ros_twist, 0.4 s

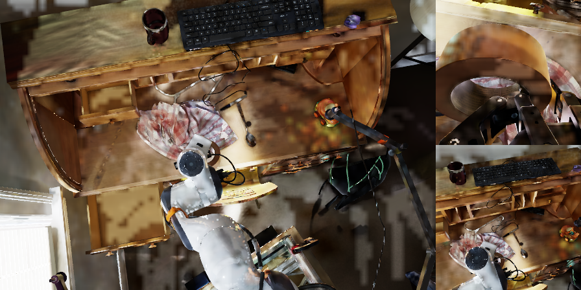R 532 -85 149, 22 -7 -97, 21 98 -2, 26. Camera 291 -42 1385, 19 -12 -98, -54 -84 0

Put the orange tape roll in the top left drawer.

twist: {linear: {x: -0.016, y: 0.279, z: -0.031}, angular: {x: 0.01, y: 0.04, z: -0.11}}
gripper: {position: 0.000}
